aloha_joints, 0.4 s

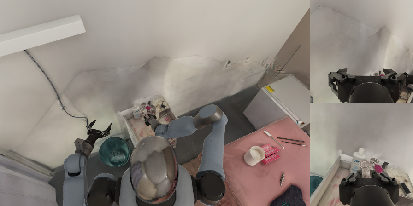R joints -155 -73 80 94 93 8 44, 583 73 202, 74 40 -54, 60 -76 25, 23. L joints 96 -63 -71 -135 -41 35 24, 418 317 427, 92 -28 -27, -28 -96 3, 103. Camera -101 -11 1398, 55 1 -83, -2 -100 -2
[1.681, -1.098, -1.238, -2.362, -0.709, 0.618, 0.421, 1.00, -2.702, -1.277, 1.388, 1.633, 1.616, 0.134, 0.763, 0.22]

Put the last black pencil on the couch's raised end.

[1.681, -1.098, -1.238, -2.362, -0.709, 0.618, 0.421, 1.00, -2.733, -1.292, 1.378, 1.601, 1.602, 0.151, 0.764, 0.23]
